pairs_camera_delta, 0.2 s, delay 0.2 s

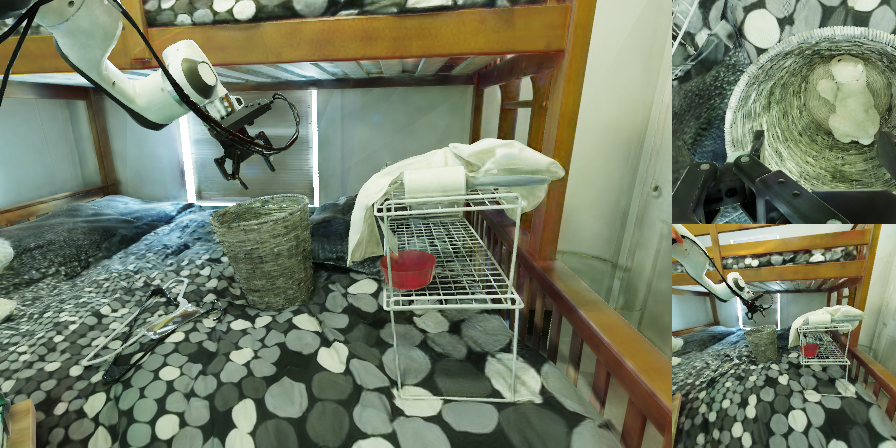R -196 -114 957, 44 79 43, -74 59 -32, 82. Camera 514, -2 -96 -29

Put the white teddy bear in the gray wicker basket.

done
